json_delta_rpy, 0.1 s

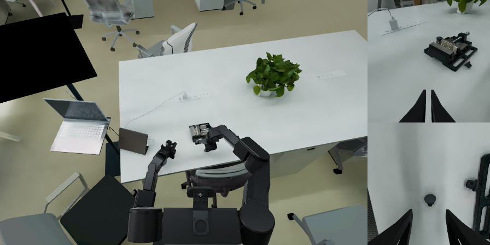R 502 -89 48, -5 18 -98, 99 16 -2, 44. L 516 122 78, 80 -52 -30, -55 -84 0, 6. Camera -82 46 1257, 55 1 -84, 0 -100 -1

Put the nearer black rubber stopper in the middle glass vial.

{"right": {"position": {"x": -0.9, "y": 2.2, "z": 1.1}, "rotation": {"roll": -3.7, "pitch": -0.7, "yaw": -0.2}}, "left": {"grip": 0.07}}
